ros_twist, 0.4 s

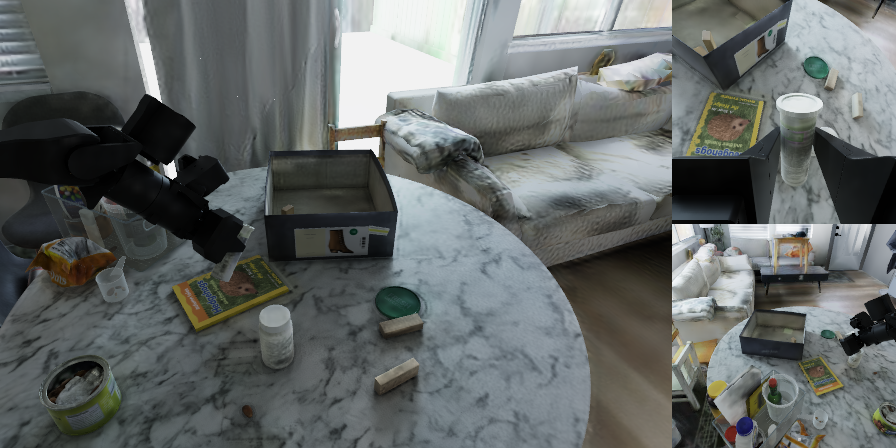R 463 -104 191, 60 -28 -75, -23 -96 18, 24. Camera 136 -510 565, 69 46 -56, 57 -82 2

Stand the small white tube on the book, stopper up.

twist: {linear: {x: 0.077, y: 0.107, z: 0.094}, angular: {x: -0.05, y: -0.64, z: 0.06}}
gripper: {position: 0.012}
